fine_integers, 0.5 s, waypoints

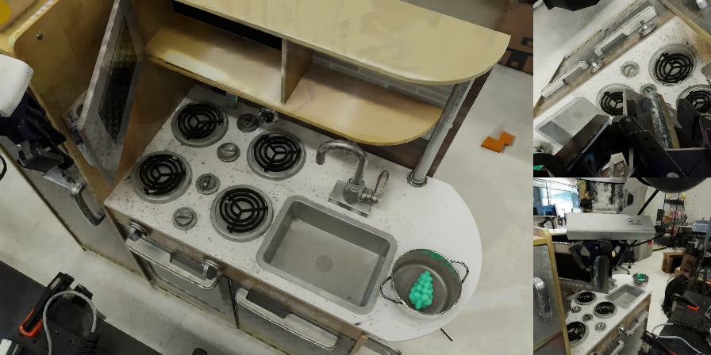R 486 191 343, 22 -15 -96, 56 83 0, 40. Camera 282 -281 950, 45 26 -86, 50 -87 0
48565,19093,34254,8384,27565,-1213,3995

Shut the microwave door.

54737,13141,33192,8065,27486,-1178,3933
